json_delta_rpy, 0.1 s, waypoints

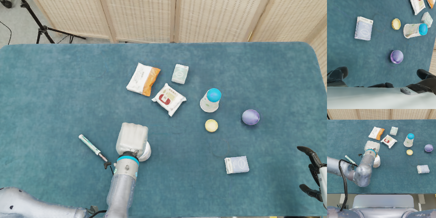R 310 -382 215, 46 40 -79, 79 23 57, 102, tips -19 75 129, -32 165 125, -32 79 85, -47 75 74, -63 69 70. L 394 61 107, 0 0 -100, 95 -32 0, 27, tips 0 97 111, 19 124 138, 27 74 102, 42 71 88, 56 65 74. Camera 219 -23 846, 37 1 -93, 1 -100 0

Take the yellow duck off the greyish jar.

{"left": {"position": {"x": 8.5, "y": 7.5, "z": 3.4}, "rotation": {"roll": -0.2, "pitch": -0.4, "yaw": -0.1}, "grip": 0.00}}
